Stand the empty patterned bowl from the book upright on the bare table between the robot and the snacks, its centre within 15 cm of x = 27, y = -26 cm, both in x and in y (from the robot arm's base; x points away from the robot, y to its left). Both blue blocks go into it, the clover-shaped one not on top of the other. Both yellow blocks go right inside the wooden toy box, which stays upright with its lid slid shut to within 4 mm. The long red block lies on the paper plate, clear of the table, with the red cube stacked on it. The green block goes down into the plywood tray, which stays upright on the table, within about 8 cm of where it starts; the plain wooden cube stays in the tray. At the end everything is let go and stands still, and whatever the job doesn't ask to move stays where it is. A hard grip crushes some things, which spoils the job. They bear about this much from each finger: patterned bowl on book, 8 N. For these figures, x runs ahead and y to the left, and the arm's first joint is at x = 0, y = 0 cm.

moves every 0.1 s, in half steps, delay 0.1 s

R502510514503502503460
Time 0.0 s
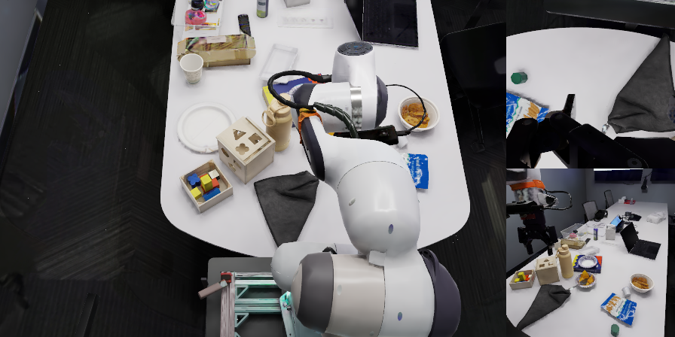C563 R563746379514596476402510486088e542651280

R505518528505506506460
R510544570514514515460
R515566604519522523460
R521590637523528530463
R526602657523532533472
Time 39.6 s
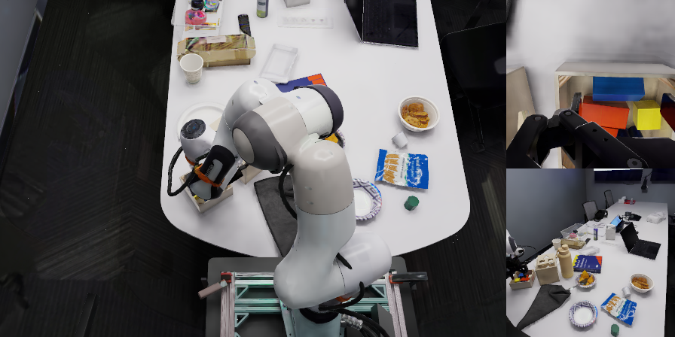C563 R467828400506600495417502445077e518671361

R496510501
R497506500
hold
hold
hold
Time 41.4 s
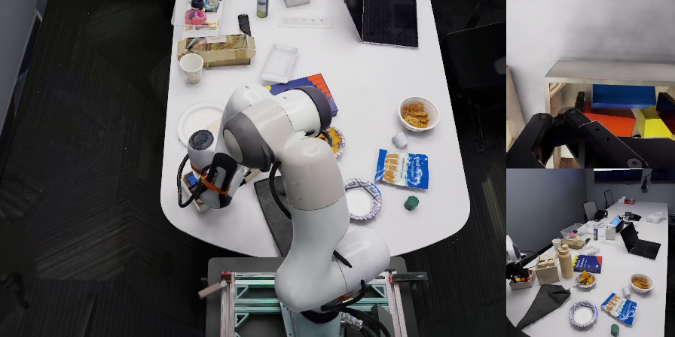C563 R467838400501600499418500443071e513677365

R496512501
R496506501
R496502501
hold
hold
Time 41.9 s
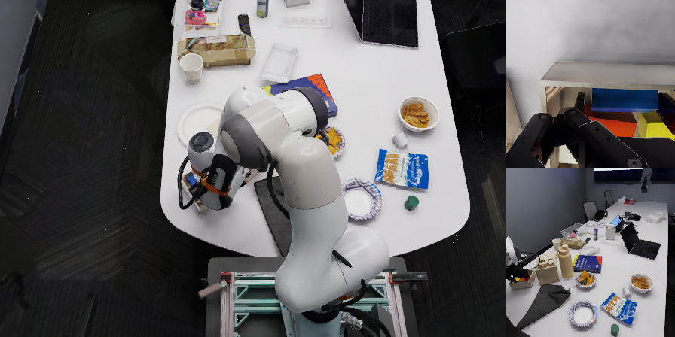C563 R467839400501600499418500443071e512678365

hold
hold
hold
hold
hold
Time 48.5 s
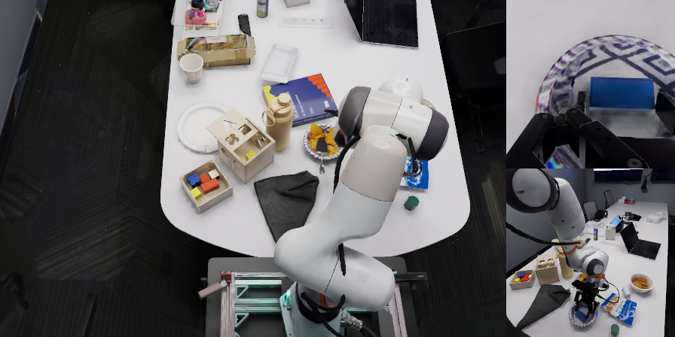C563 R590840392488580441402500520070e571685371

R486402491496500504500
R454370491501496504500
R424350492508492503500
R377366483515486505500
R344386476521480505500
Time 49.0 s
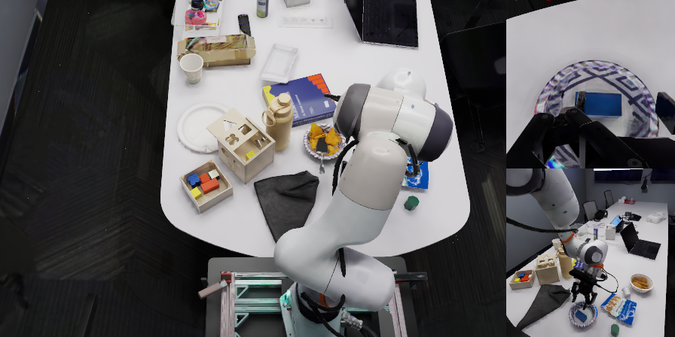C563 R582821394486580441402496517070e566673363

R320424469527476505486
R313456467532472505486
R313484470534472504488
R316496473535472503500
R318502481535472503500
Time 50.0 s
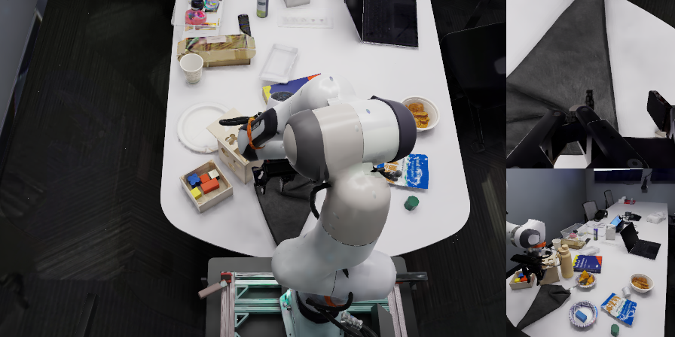C563 R510810390496595468404488476055e539655344

R319504549533472500500
R318506566533470500500
R319516585530470500500
R316526596528472501500
R328542598524474499500
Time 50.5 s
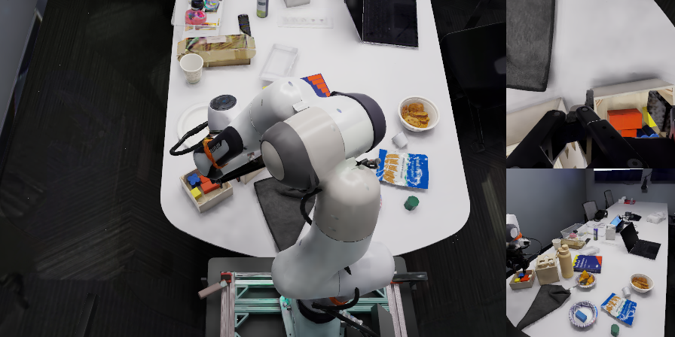C563 R477807398502599486411495455055e528658347

R343556595521478499500
R377576579516484499500
R406592566511490500500
R439606549507494499500
R458614537506498500500
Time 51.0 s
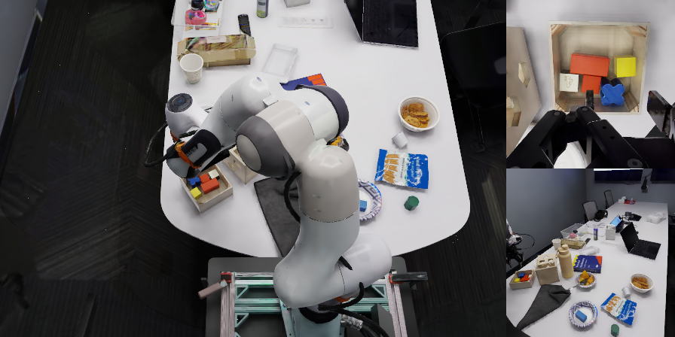C563 R456815409503600494417499444055e518667357

R472600526507500502500
R481582518507500502500
R485556514507500502500
R485534514507500502500
R487522515507500502500
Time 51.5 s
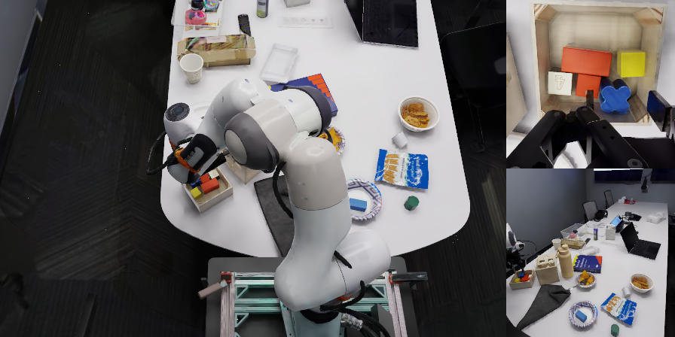C563 R454826410503600493417499444055e514676363

R488518514507500502500
R490518512507500502500
R491518511507500502500
R491518508
R493514504
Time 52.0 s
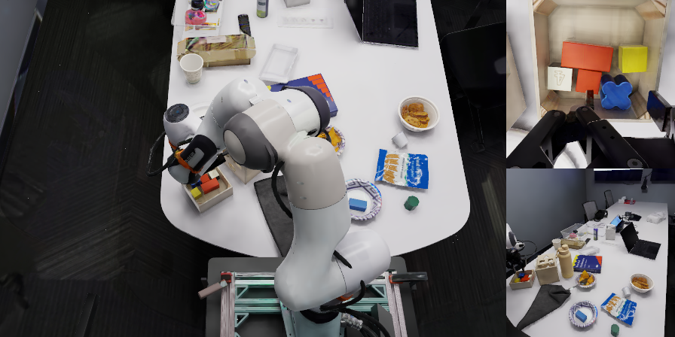C563 R453827411503600496417500444055e513677364

R494510503
R497502503
hold
R501496501
R503496500
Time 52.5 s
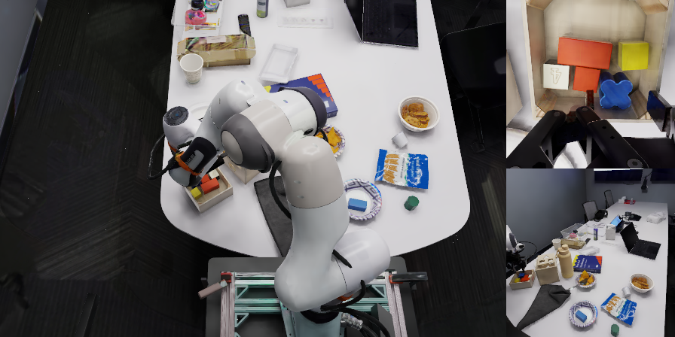C563 R452829412502600497417500444055e512678365

R503498497
R503498497
R503498497
R503498497
R503498497
R503498497
R500510500503502500493
R499522501504502502493
R499534501506502503494
R499544499504500504500
R499546496
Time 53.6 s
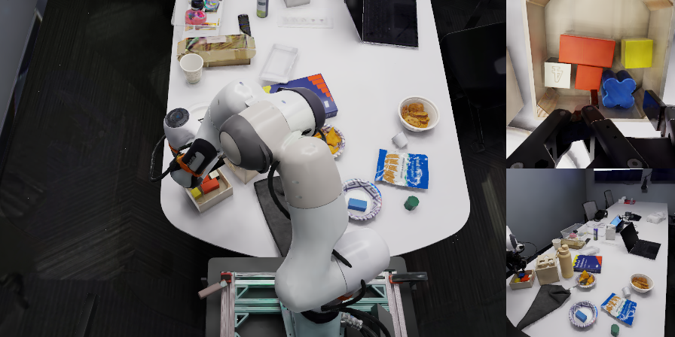C563 R452831413502600499417501445048e511679365

R499542496
R497530497
R496518498
R494510503
R494506503
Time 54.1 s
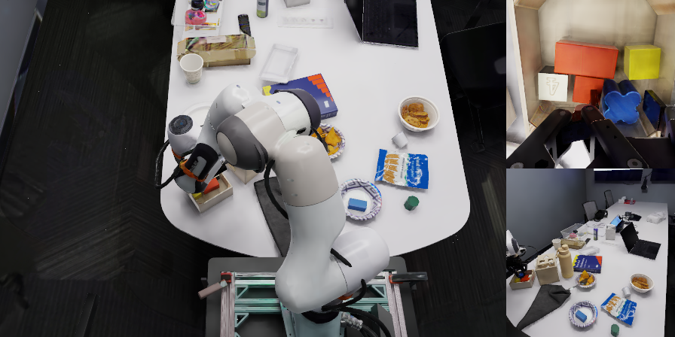C563 R453836411501600499417500444048e510682366

R496504504
R496504504
R496504504
R494504503
R496504501
R497504503
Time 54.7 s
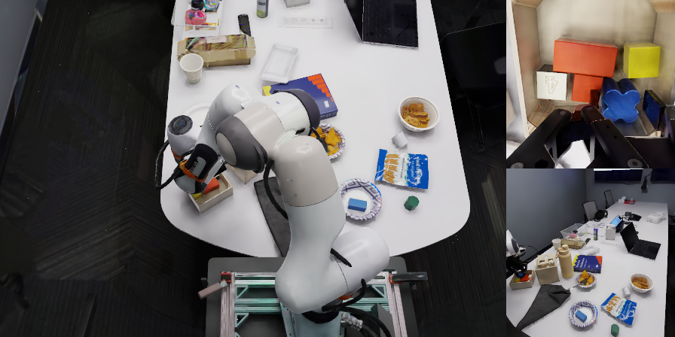C563 R452836412501600500417500445048e509682366

hold
hold
hold
hold
hold
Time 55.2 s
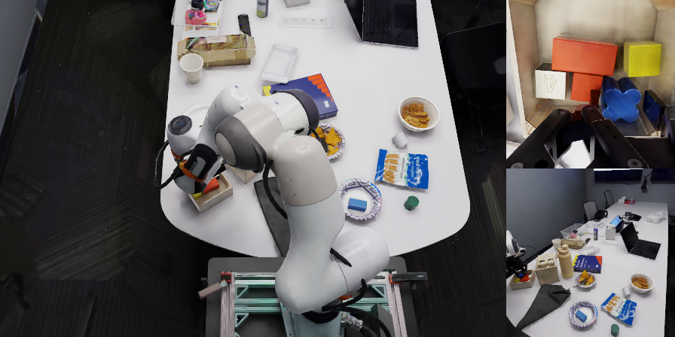C563 R452836412501600500417500445048e509683367

R500498497501500501460
R500498497501500501460
R505488490500500500460
R512480483497500497464
R513454482496500496465
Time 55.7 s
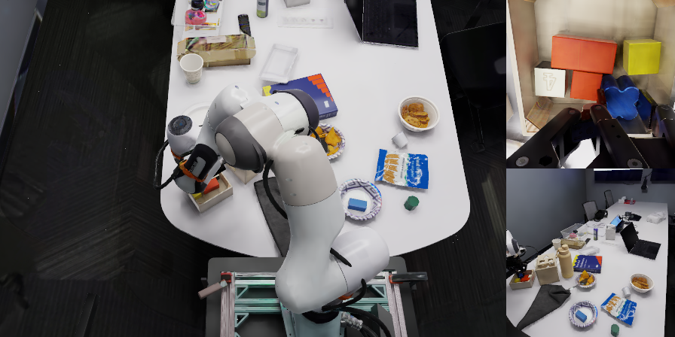C563 R452836412500600500417500445036e509682366

R515426481493500493465
R515400481490500493465
R516382479488502490490
R529370473488502493490
R541366465489502494490
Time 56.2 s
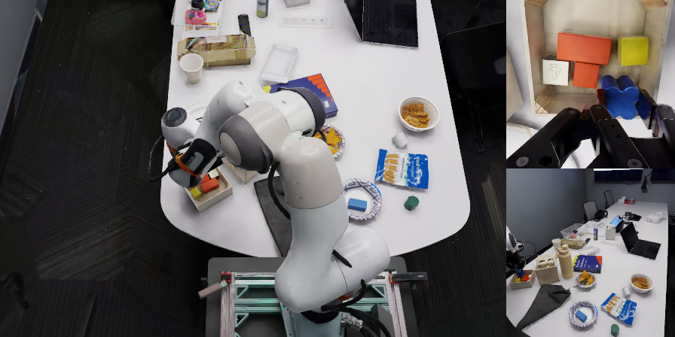C563 R451824413503600499416502446036e513675362

R584374446492506497490
R623384432494512497490
R661408418496518498490
R683428408497520500490
R691450406500522503490
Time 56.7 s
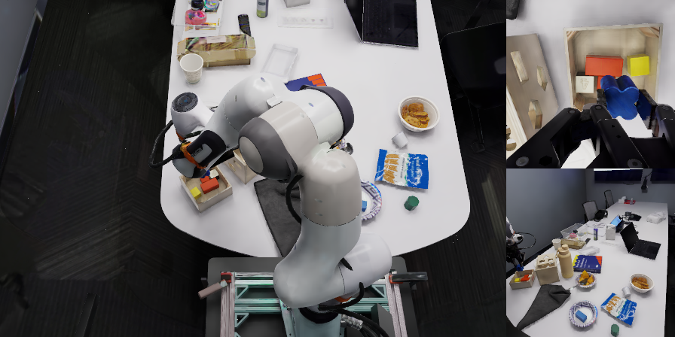C563 R468808407504600497411502454036e523661350

R691464406504524504490
R691474414504526504490
R691478423506526503490
R693480440506528503490
R694480453506528503490
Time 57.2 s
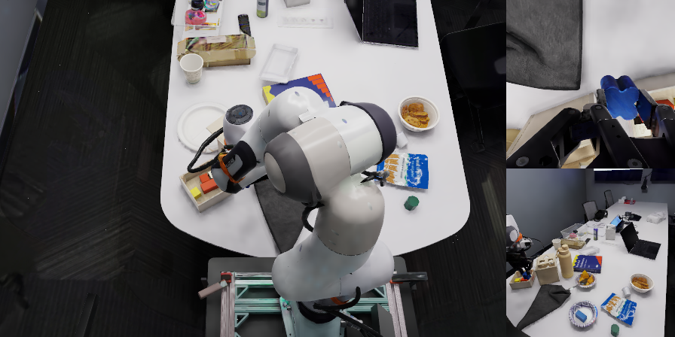C563 R501806396502600497404501471036e534651335

R694482467506528503490
R692482477504526502490
R689484488504526502490
R683486496504528502490
R679490507504528502490
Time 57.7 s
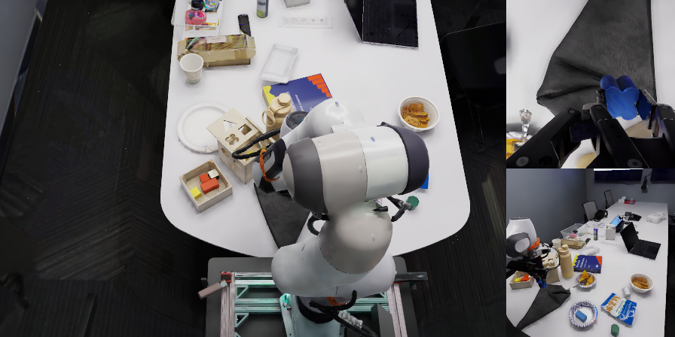C563 R537804394501600499401501490036e542648327

R676492513501528501490
R675496520501526501490
R675502528500524503490
R672518531497524503490
R669534531496524504490
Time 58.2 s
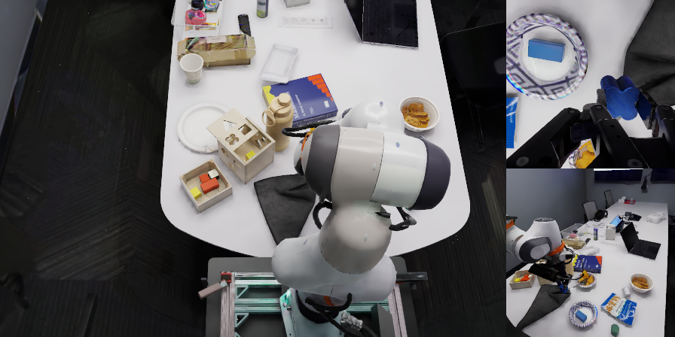C563 R571803399502600502400502509036e549649330

R642560529493520504490
R615580526494514505490
R576606522494508505490
R547624521
R521624513
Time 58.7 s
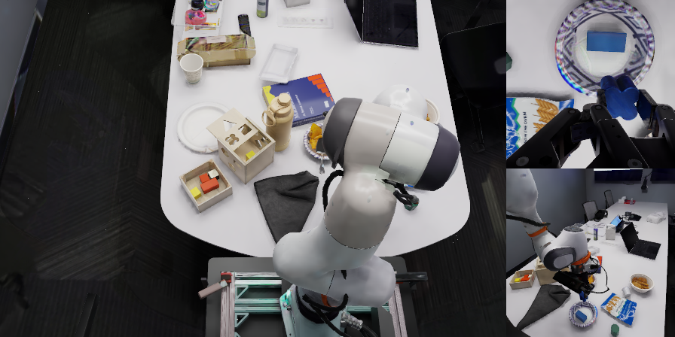C563 R593814402502600500402502520036e558656344

R505618506
R497602497
R496588493
R496568493
R497552494
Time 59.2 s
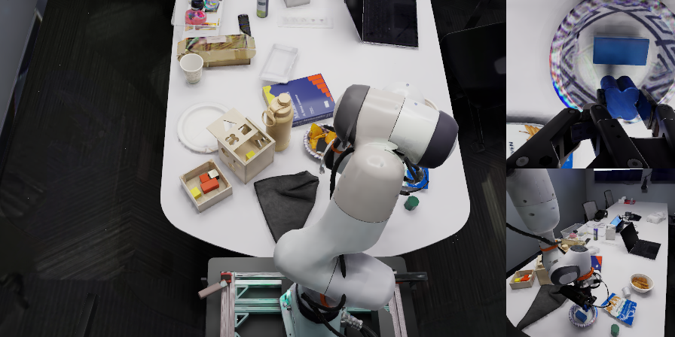C563 R593832401501600499402502520036e566667358

R497530500
R497516503
R497506503
R497502503
hold
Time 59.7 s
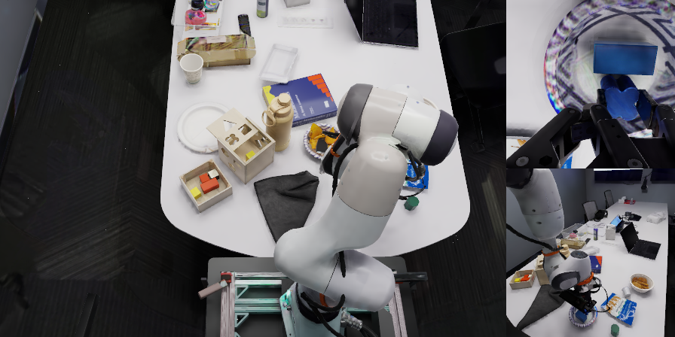C563 R593836401501600499402501520036e568671361

hold
hold
hold
hold
hold
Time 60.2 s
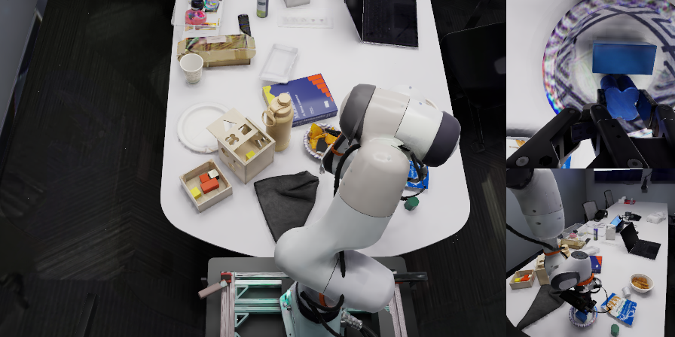C563 R593836401500600500402500520036e569671361

hold
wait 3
R500504500
R500508500501500499490
R500506500501500499515
R500506500501500499515
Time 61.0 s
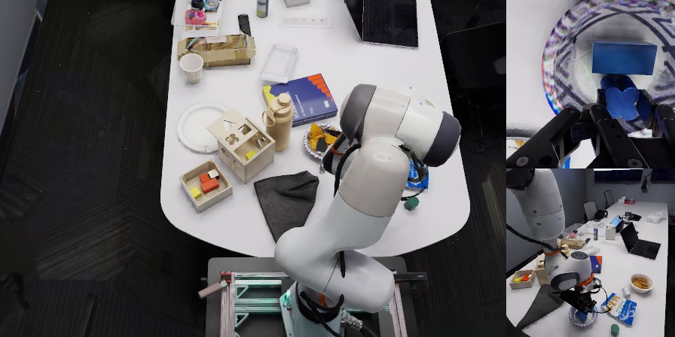C563 R593837401500600500402500519036e569672361

R500502500501500499515
R500500500500500500509
hold
hold
hold
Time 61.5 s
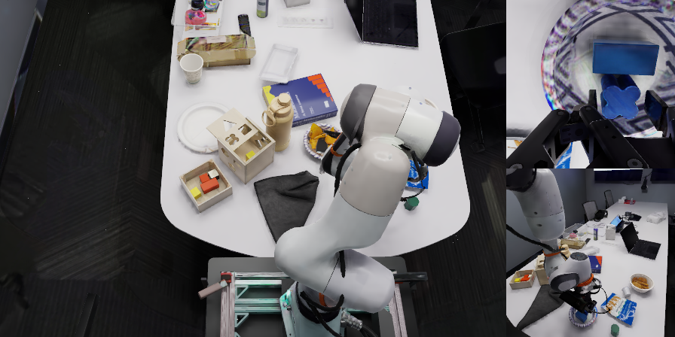C563 R593837401500600501402500519050e569671361

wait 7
R496486493497500503500
R495474489494500503500
R486440488494498503500
R482406490494496503500
R447372487496480501500
R412352479497464500500
R365364467499440499500
